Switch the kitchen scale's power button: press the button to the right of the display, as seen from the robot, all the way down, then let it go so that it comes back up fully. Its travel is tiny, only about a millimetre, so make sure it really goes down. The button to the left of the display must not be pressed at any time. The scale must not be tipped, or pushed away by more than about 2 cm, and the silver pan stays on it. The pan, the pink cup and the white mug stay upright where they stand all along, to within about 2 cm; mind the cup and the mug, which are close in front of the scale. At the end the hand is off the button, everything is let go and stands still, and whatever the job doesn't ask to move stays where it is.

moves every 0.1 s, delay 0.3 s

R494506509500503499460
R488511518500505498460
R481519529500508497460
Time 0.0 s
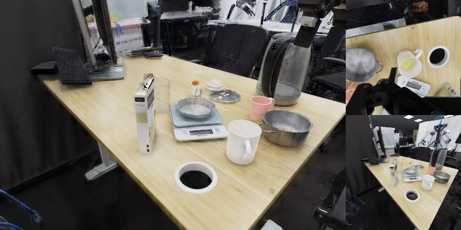C529 R555522335480598495418480447089e667440271

R477524536500510495460
R473526540500511494460
R472527541500512493460
R471528541500512493464
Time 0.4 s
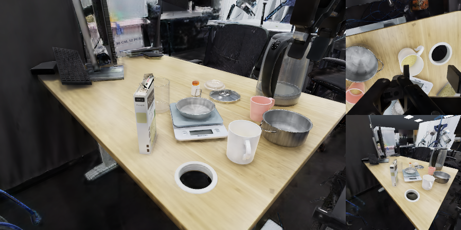C529 R553524337479598495416480449057e664438273

R472529540500512493480
R473530538501511494491
R474532537501511494500
R475532535501511494500
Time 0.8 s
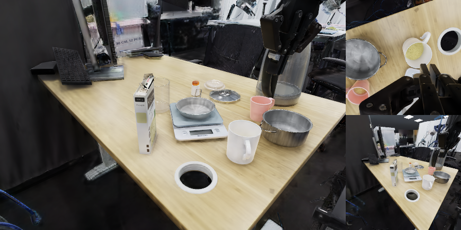C529 R547534349484599497410484460005e647430282

R476534534501511494500
R476536533501511495500
R476537532501511495500
R477538530501511496500
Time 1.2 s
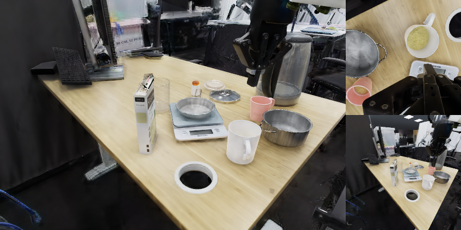C529 R541544358490599498405490470000e633426294

R479536527500510496500
R481532523500509497500
R484526520501508497500
R486518516501506498500
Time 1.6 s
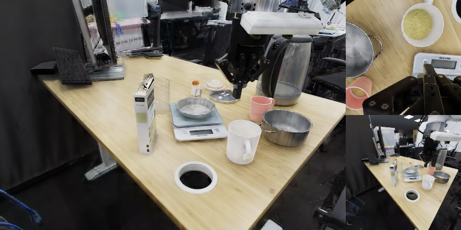C529 R536555366495600499402495480000e621426307

R488514514501505499500
R490510512502504499500
R492509512502504499500
R493508511502504499500
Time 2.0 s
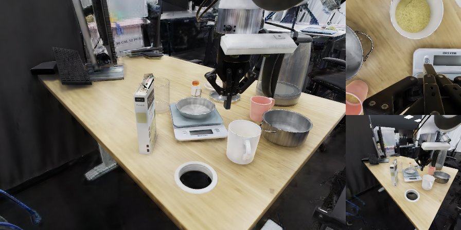C529 R533564370498600498401498487000e613429317

R494508511502503499500
R494508511502503499500
R494509511502503500500
R495507511502503500500
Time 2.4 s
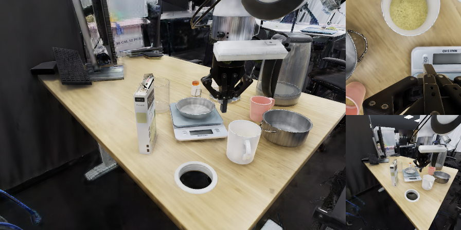C529 R531567371499600498400499490000e611430320

R496504510
R497502509
R497500508
R497499508
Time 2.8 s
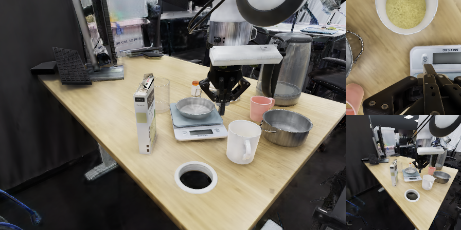C529 R530569372500600498400500492000e609431322

R497499508
R498500506
R499500504
R499501502
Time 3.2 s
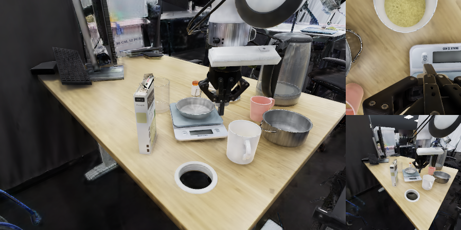C529 R530569373500600499400500493000e608431323

hold
hold
hold
hold
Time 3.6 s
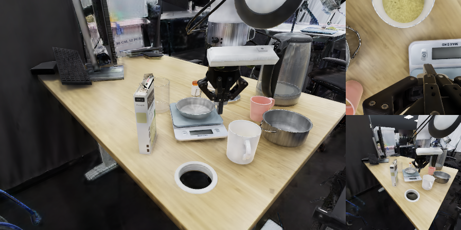C529 R530569374500600500400500494000e608431324

hold
R499502499
R498505498
R497506497
R497508496
R496509495
R496509495
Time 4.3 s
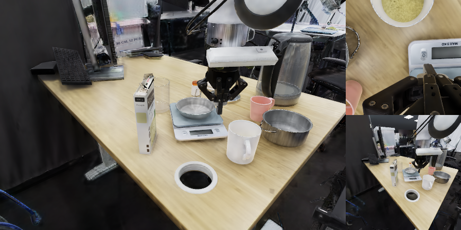C529 R529570374500600500400500494000e608432324

R496509495
R496509495
R496508495
R496509496
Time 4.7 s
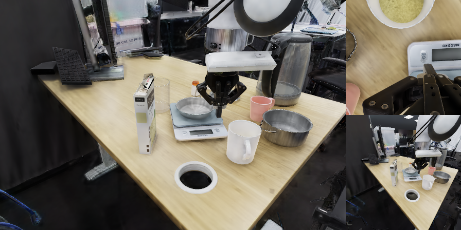C529 R529572374500600500400500494000e607432326

R497509497
R497509497
R498509498
R498510498
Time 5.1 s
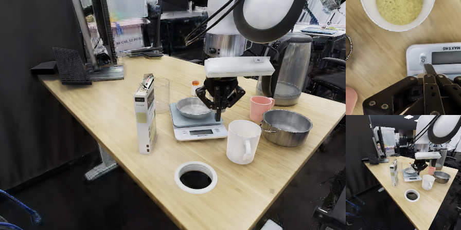C529 R529575373500600500400500494000e605433327

R498509498
R498509498
R498509498
R499509499
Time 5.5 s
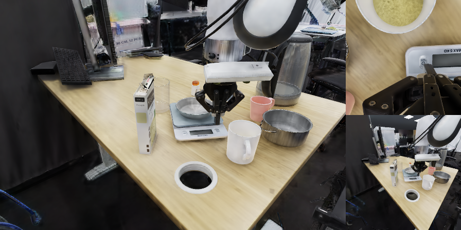C529 R528578373500600500400500494000e604434329

R499509499
R499510499
R498510499
R498510498
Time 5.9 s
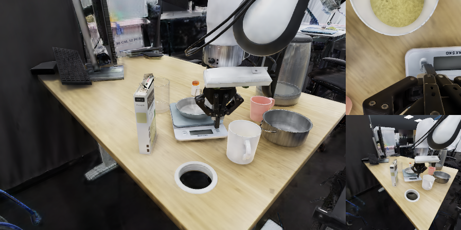C529 R528580373500600500400500494000e603435330

R498510498
R498511498
R499514498
R500500500
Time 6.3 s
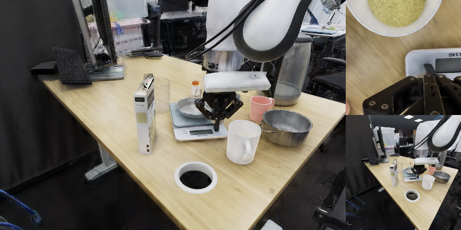C529 R528583373500600500400500494000e602436331

hold
hold
hold
R501504499
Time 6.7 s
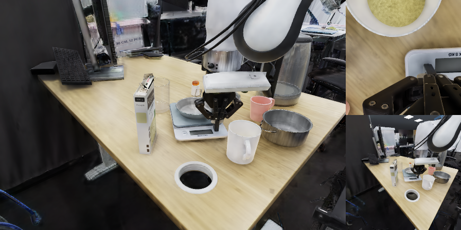C529 R528583373500600501400500494000e601436331

R501507499
R501508498
R501509498
R501501498
R501494498
R501480498
R501466498
R502451497
R504438495
R505434492499499499540
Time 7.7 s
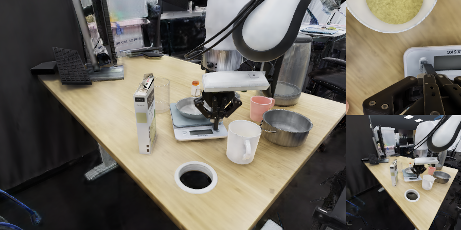C529 R528582374500600501400500494000e602436330

R506434489499499499540
R507443488498499500540
R507453488498498500540
R506466488497498500540
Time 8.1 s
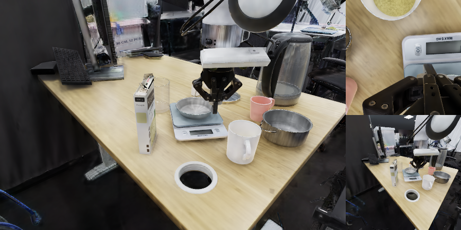C529 R527568376500600502400500495007e607432324

R505476489497498500540
R504485489497499500537
R504490489497499500525
R504492489497499500512
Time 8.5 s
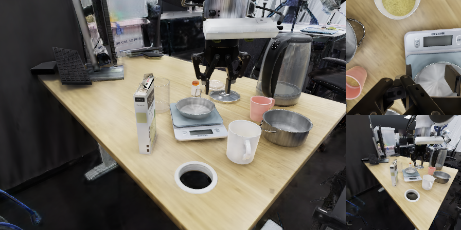C529 R527555376500600503400500495058e612429318

R504492489497499500500
R504492488497499500500
R504492489497499500500
R504492491497499500500
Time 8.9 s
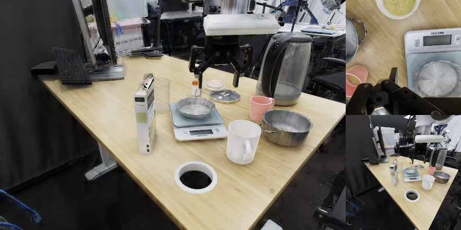C529 R527554376500600503400500495088e613429317

R504493494
R503496497
R502499499
R502502499
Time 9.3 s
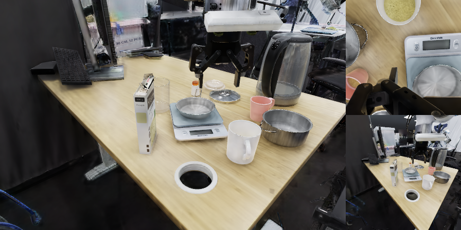C529 R528553374500600501400500494088e614428316

R501503500
R501503500
hold
hold
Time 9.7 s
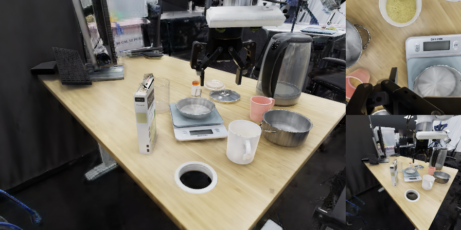C529 R528552373500600500400500494088e615428315

R498500501
R498500501
R498500501
R498500501
R498500501
R498500501
R498500501
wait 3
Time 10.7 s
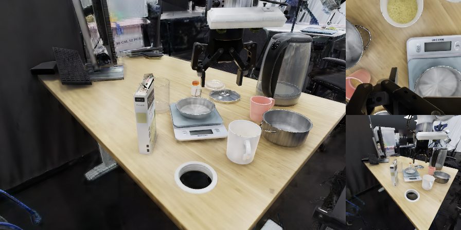C529 R529552373500600500400500494088e615428315

hold
hold
hold
hold
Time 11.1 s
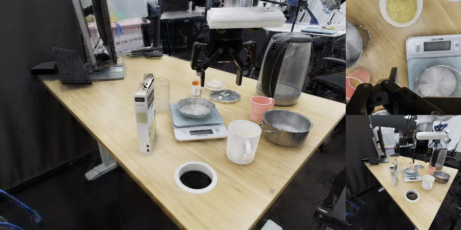C529 R528552373500600500400500494088e615428315

hold
hold
hold
hold
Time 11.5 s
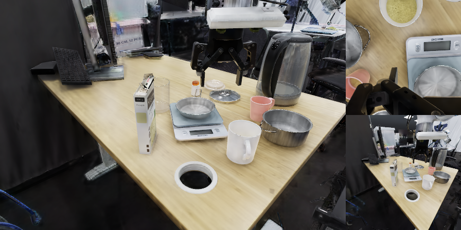C529 R528552373500600500400500494088e615428315

hold
hold
hold
hold
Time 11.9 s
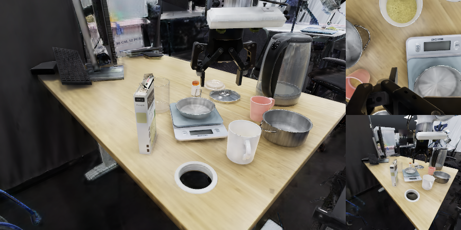C529 R528552373500600500400500494088e615428315

done
